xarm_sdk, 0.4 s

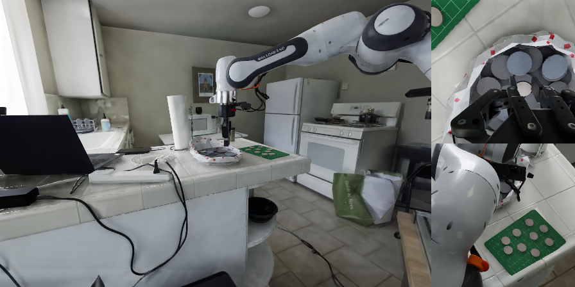R 714 82 70, 0 0 -100, -52 86 0, 28. Camera 230 694 237, 65 -73 -21, -75 -67 -2
arm.set_servo_cartesian([714.5, 82.2, 70.4, 179.8, 0.1, -148.9])
arm.set_gripper_position(272)

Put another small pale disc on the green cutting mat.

arm.set_servo_cartesian([713.1, 80.3, 70.5, 179.9, 0.0, -148.5])
arm.set_gripper_position(177)
